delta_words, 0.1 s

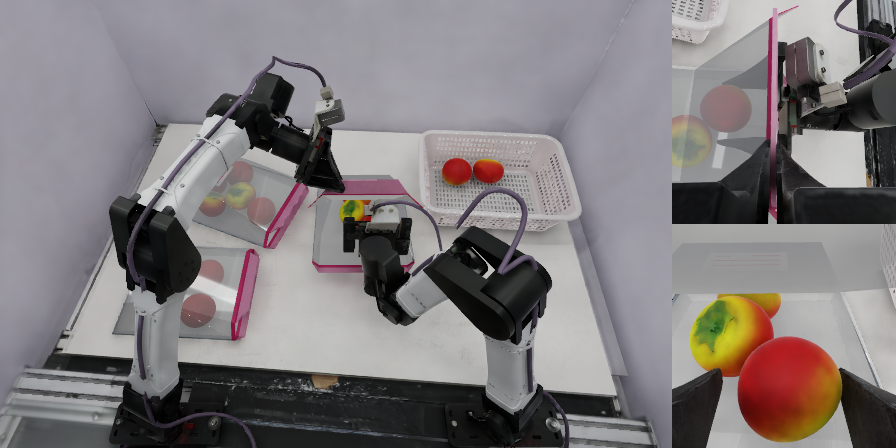R 67 761 524, 2 15 99, 100 -1 -2, 85. L -7 596 507, 90 41 -16, -1 -33 -94, 3. Camera 838, -2 82 57, 100 3 0

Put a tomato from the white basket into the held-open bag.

R right 3 up 3 near 4 tipaway 1 ccw 1 close 1 L right 0 close 3
